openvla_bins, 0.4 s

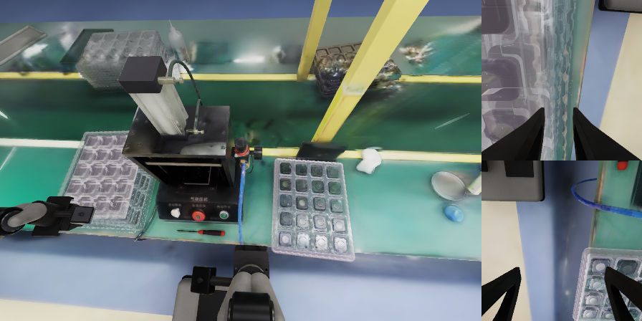R 22 259 429, 4 42 90, 4 -91 42, 75. L -492 183 583, 6 44 90, 0 90 -44, 25. Camera 671, -5 -43 -90

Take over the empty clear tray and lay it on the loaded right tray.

112 130 128 127 118 107 101 127 123 116 128 128 128 0
